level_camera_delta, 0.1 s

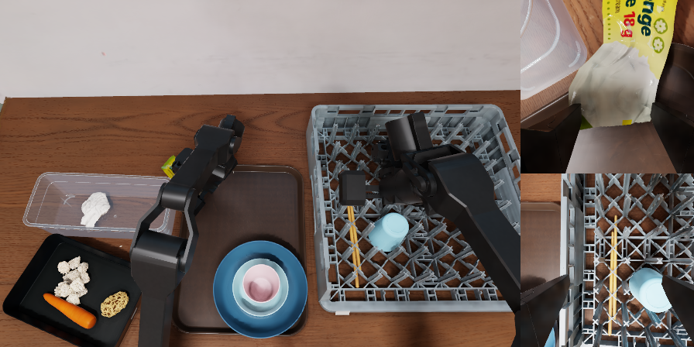R 227 642 288, -8 94 34, 100 8 1, 86. L -153 806 362, -38 92 0, 49 20 85, 60. Camera 837, 0 89 46, 100 0 0

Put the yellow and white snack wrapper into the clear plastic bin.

R500500500500500500501 L500491506500500500498
